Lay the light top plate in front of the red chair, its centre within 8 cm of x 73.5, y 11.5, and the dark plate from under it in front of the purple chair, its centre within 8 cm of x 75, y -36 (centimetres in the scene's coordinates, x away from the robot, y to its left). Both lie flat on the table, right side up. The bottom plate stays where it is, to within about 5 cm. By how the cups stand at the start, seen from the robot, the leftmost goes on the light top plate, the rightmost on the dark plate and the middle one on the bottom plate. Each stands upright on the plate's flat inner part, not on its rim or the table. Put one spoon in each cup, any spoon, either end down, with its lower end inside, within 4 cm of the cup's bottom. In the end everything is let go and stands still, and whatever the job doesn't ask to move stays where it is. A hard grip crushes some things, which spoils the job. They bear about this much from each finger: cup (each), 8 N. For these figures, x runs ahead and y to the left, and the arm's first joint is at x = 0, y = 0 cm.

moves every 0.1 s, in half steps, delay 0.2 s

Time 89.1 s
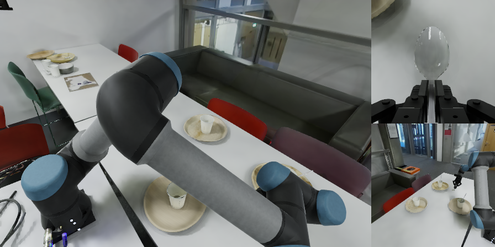C537 R560663344466582547582500558005

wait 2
R498498512497500496494
R494494525493498495494
R489488556488498490494
R484484579484496486494
R479476613476494477494
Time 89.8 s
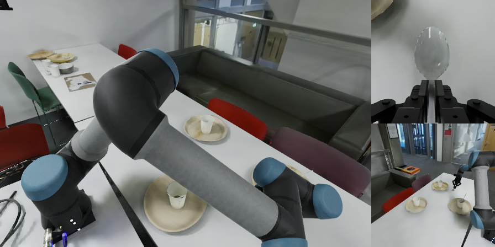C537 R560662347468584545581500558005

R476472629472492474494
R472468644469492472494
R472470644469492472494
R472470644469492472494
R472470644469492472494
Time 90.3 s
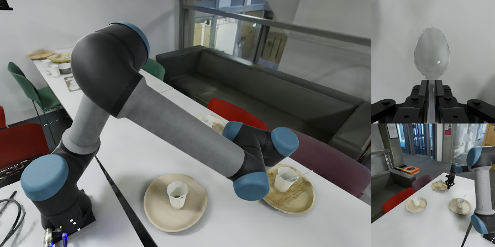C537 R555656374483595526578497563005

R472470644471492472494
R470470644469492472494
R470468644469492472494
R472468644469494472494
R474466646471492470494
